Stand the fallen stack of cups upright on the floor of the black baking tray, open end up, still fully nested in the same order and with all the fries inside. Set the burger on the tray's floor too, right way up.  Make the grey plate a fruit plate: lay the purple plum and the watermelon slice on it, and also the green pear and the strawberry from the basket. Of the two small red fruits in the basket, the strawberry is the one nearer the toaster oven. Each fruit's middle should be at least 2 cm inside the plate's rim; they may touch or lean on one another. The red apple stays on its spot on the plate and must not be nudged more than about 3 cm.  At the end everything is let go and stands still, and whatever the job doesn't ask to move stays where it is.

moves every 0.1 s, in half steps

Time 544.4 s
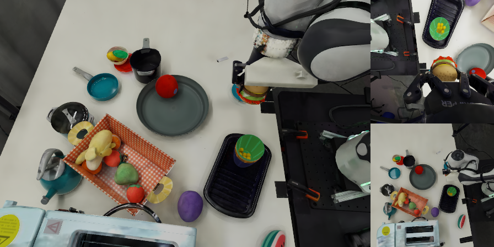C562 R548635343502600501400502506066e645516300

R483494412498500502490
R486496429
R486496427501502504490
R485496423501502504490
R483496410501500504490
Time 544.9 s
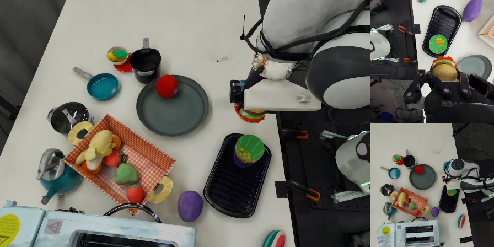C562 R546635328502600500400502503066e647517298

R486496429
R486498427
R483500424501502504490
R479500412499500504490
R482500430
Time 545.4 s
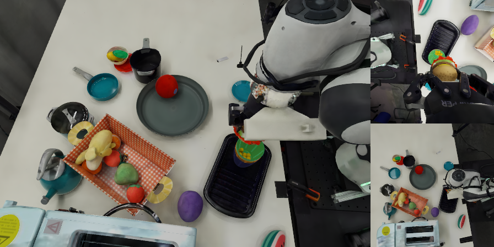C562 R544636315502600501400502500066e649517297

R478508429499500504490
R473516425499500504490
R469524414499500504490
R468522430
R466538433499500504490
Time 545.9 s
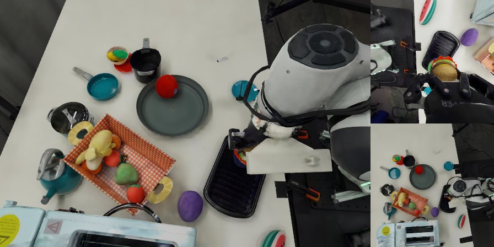C562 R544639301503600502400503496066e647517297

R463552435497498505490
R462566429497498505490
R466554443
R470564452496500503490
R469574463497498505490
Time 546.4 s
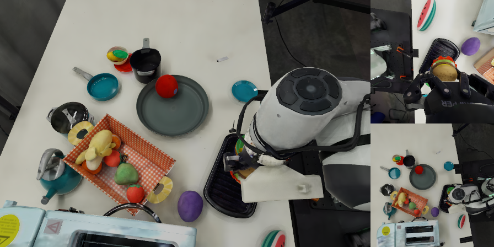C562 R542648292502600501400503493066e638516298

R470588465499496504490
R475572472
R478580479
R478580488497500505490
R478580491
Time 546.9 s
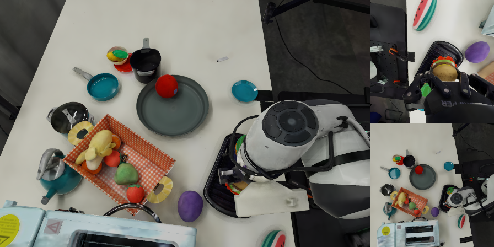C562 R540660289503600502401503489066e625517302

R480574491497500505490
R482566489
R482554489497500505490
R480544489495502505490
R478536491495502505490
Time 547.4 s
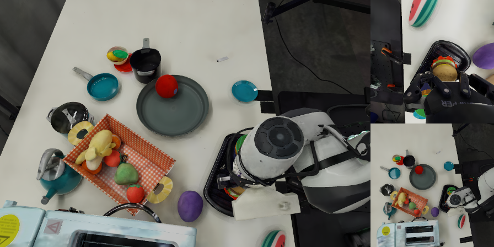C562 R541672289503600502401503487066e613519307

R476530492495504505490
R476520492497504507490
R476520490497504507490
R476520490497504507490
R478522490497504505490
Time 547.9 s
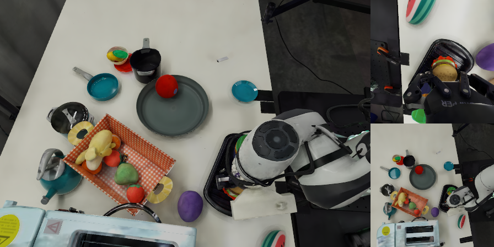C562 R541675290503600502401503486066e609521309

R478522488495504505490
R477516486495504505490
R477512484495504505490
R479508483497504507490
R479504485497504507490
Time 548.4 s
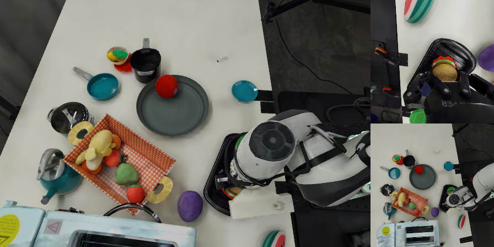C562 R541678290503600502401503487066e606522310

R479504485497504507490
R480504487497502505490
R484504489
R488504492
R493502495
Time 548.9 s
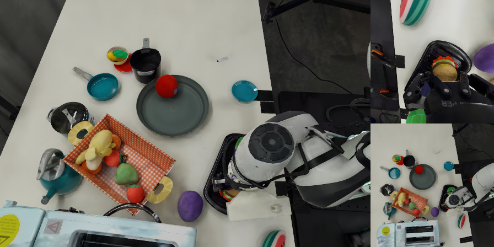C562 R538678288501600501401501488066e605523311

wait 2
R504502499
R504502501
R504502501
R504502501
R504502501
R504502501
R504502501
R504502501
R504502501500500500523
R504502501500500500523
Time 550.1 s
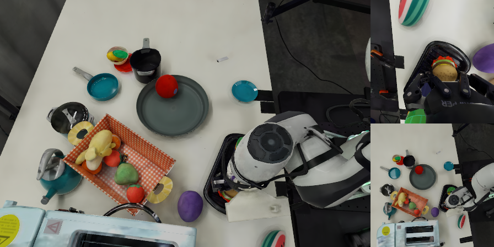C562 R538678288501600501401501488066e604523311

R504502501500500500523
R500500500500500502516
R496494501500500502507
R494492501
R496492501
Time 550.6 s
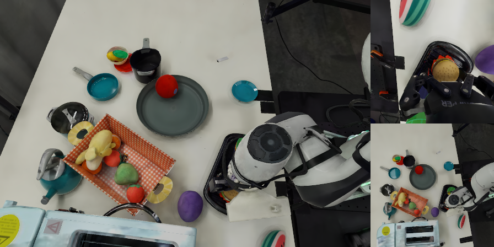C562 R538679288501600500401501488088e603523311

R496492501
R496492503
R498492502
R498492502
R500494502
R502478500
R504462499
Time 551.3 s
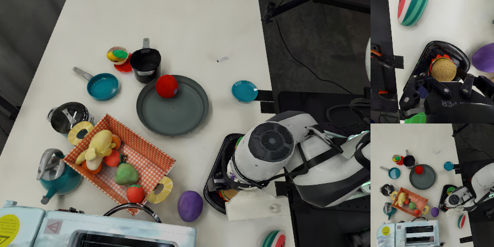C562 R537678288500600500401500488088e604523311

R506428499
R509398505
R524400486503506495500
R536414463503514495500
R544438450503516493500
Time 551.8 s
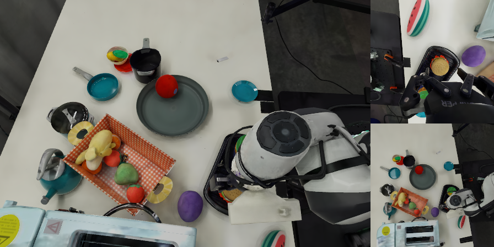C562 R538662283500600500400500493088e620518303

R552468434501518492500
R554488426501520492500
R554498422501522492500
R553506418500522490500
R553508416498522490500
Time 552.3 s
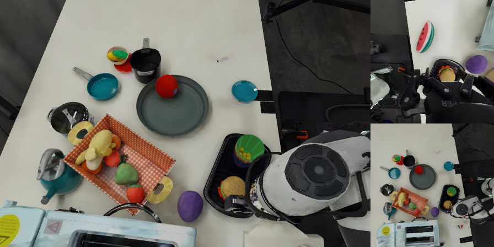C562 R546660269503600500400503505088e627517299

R551508416498520490500
R547510419498520490500
R542512426498518490500
R535512433496516490500
R528512440496512490500
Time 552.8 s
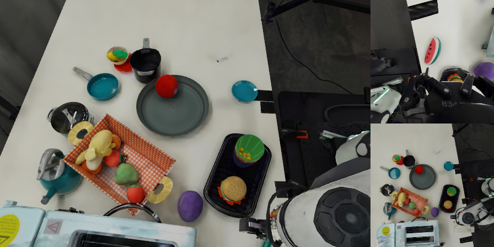C562 R554661257505600501401505515088e628517297

R522510450496510490500
R516508453495508493500
R513508457495508493500
R511506460495506493500
R509506460495506493500
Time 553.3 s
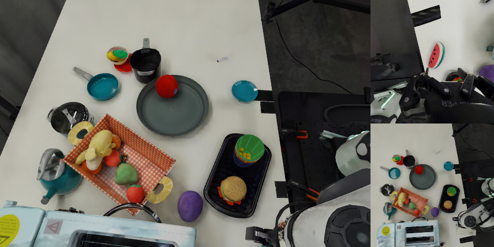C562 R557662253506600501402506519088e628517296

R507506460495506493500
R507506460495506493500
R506506463495504495500
R505504469497504494500
R502504473497502494500
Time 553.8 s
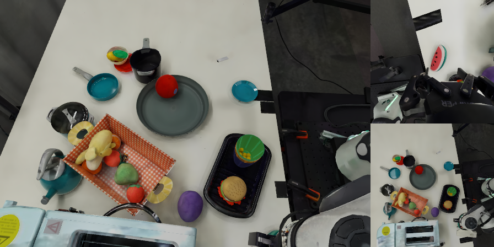C562 R558662249507600500403507522088e627517296

R500504478497500494500
R499504482
R499504482
R499502482
R499502484
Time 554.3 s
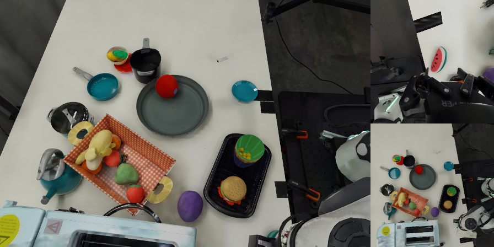C562 R558662248508600499403508522088e626517296

R500502490
hold
hold
R499500504
R499498506
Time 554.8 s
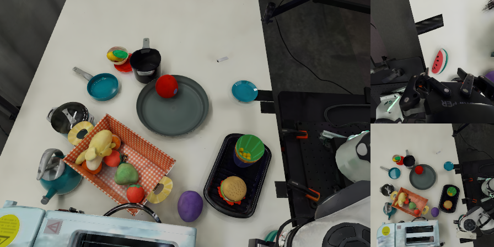C562 R558663246510600498403510522088e623518297

R499498506
R499498504
R499498504
hold
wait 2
R500514500500502502500
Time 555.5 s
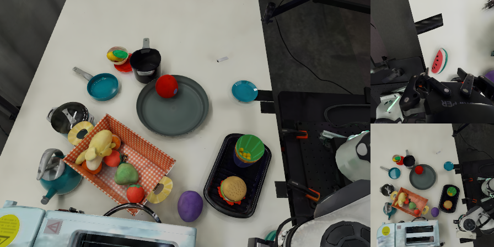C562 R558663247510600498403510522088e622518297

R502528498
R503552495498504502500
R505568491496506501500
R508576488494506499500
R506562489493506497500
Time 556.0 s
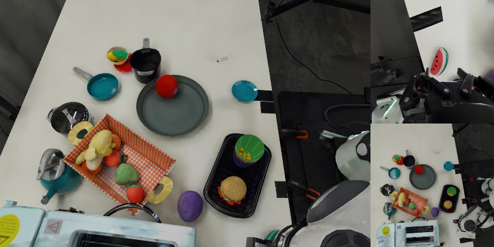C562 R558669248508600501403508524088e615519299

R506556487491504497500
R506548485492504499500
R505544483494502501500
R505540483
R505530483
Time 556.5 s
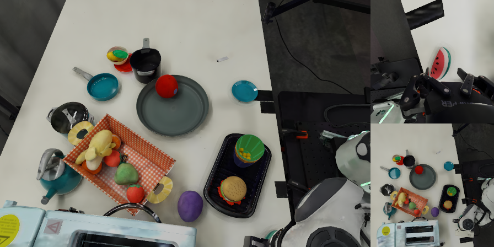C562 R559676248509600501403509524088e606522300

R503528483494502501500
R503528483494502501500
R503530483e475514484
R503532483e474514480
R505526483
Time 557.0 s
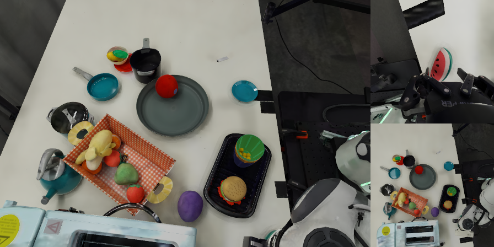C562 R559679248509600500403508524088e604524300

R505520483
R504514485
R502512488
R502512488
R504512487
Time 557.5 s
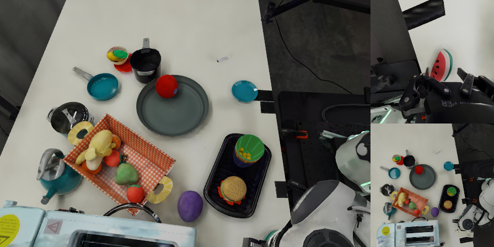C562 R559680247508600500403508524088e603524299

R506512489
R505508493
R504504497
hold
hold
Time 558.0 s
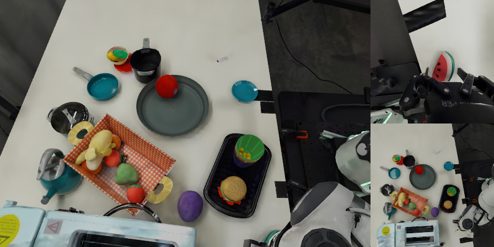C562 R559681245509600498404509526088e601525298

hold
hold
R500498502500498500460
R500498502500498500460
R500498502500500500460
R500498502500500500460
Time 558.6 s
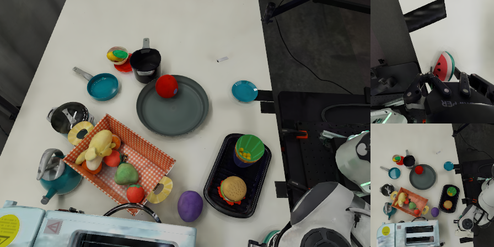C562 R559681245509600498404509525062e601525298

R500498502500500500460
R500498502500500500460
R500498502500500500460
R500498502500500500462
R500498502500500500462
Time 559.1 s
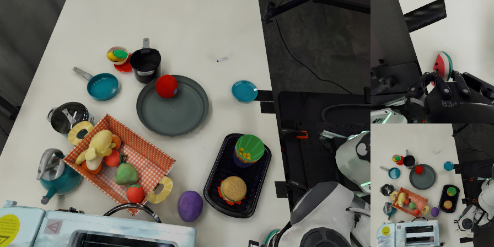C562 R559681245509600498404510525038e601525298

R500498502500500500463
hold
hold
hold
hold
R502478502
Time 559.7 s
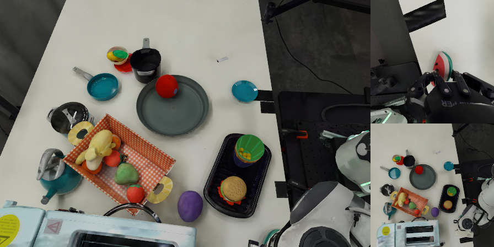C562 R559681245509600497404510525038e601525298

R502456502502496502490
R495416517502484502490
R487382533504470501490
R467374568507458503490
R452376597507450505490
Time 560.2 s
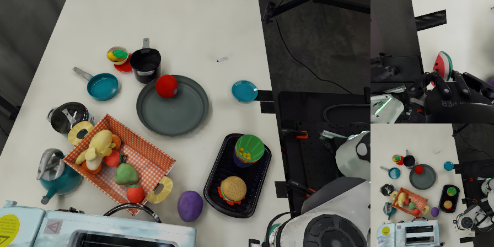C562 R556667249510599497401510510037e616519299

R447408604507454503490
R448440602504462501490
R451466593502468500490
R465484567501476496490
R466494565501478496490
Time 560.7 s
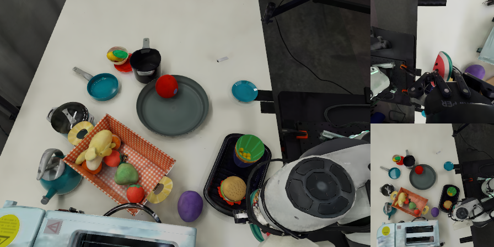C562 R547657267507600500401507489037e628517299

R461496567501476496490
R452498577503474495490
R456500564503480495490
R452502565501480496490
R448506566501478494490
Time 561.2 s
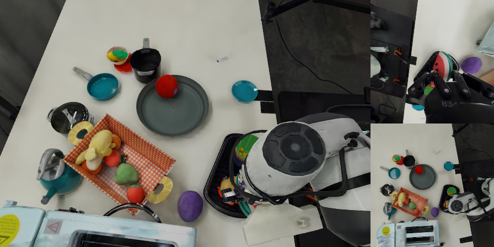C562 R541656278506600502403506477037e626517301

R444508574501476494490
R449508561501480494490
R450510563501480494490
R446512566501478494490
R442512577501476494490
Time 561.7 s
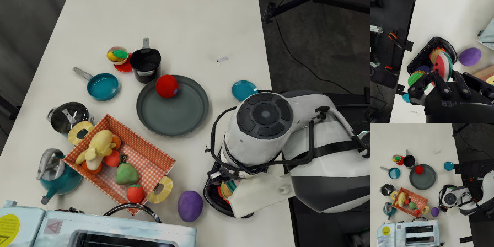C562 R533657292505600503407506463037e620518305

R450512565501480494490
R449512568501480494490
R447514572503478493490
R441514581503476493490
R451514569503482493490
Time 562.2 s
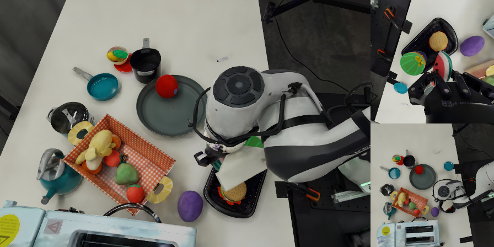C562 R524657305504600504413506452037e615519309

R449516571501482492490
R448516576501478492490
R441516585503476493490
R451516573503480493490
R450520575503480493490
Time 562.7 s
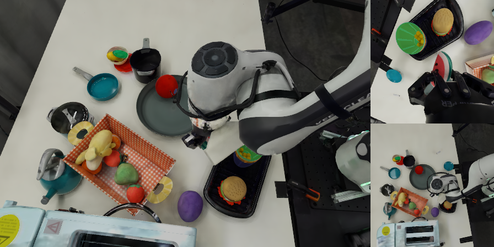C562 R516657318504600505419506441037e609521315

R448522578503478491490
R444522587503476493490
R452522575503482493490
R452528577503480493490
R451534579503476491490
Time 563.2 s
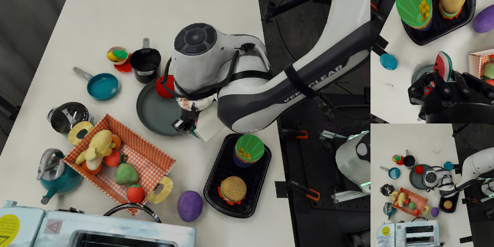C562 R509658329503600505426506433037e603524319

R446538588503474491490
R454536577503478491490
R456552574503476493490
R457562572503474493490
R459568570505474493490e433554536
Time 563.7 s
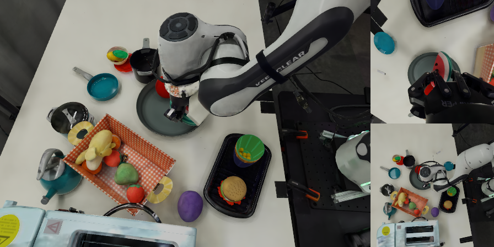C562 R501663341503600506439506421037e596529326

R462566563503476493490e437552533
R468568548503480495490
R473566533506482497490
R478564524506486497490
R483558519506488497490
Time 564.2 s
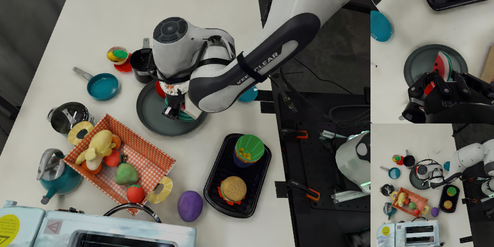C562 R498670347504600505447506415037e590534330

R485552519506490497490
R487542518506492499490
R489540518506494499490
R491540518506496499490
R493542517506496497490
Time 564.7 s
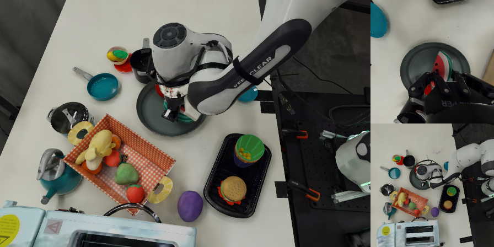C562 R497674348503600505450506414037e588537332

R492544515508498497490
R492540515508498497490
R492534513506498497490
R492530515506498497490
R492526515506500499490
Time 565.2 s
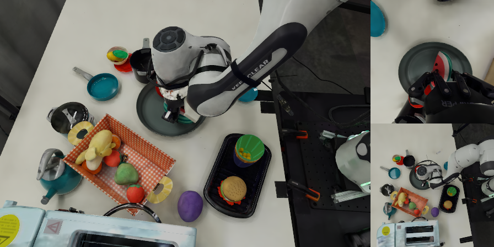C562 R497676348503600505451506413036e587538332

R492526515506500499490
R494526515506498497490
R494524513506500497490
R495518507
R494510503
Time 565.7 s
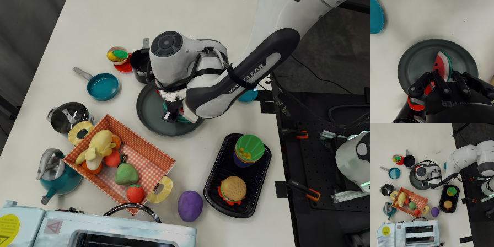C562 R496679349505600508451509413036e584540332

hold
R500496500
R502494500
R504496501
R506496501
R506496499
R506496499
R506496499
R506496499
R506496499
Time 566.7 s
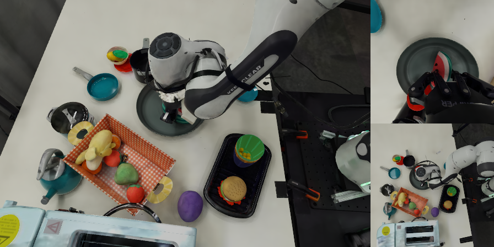C562 R495680350504600508451509413036e584540332

R506494499500500500534
R506494499500500500534
R506492499500500500534
R506492499500500500526
R504478497500500500518
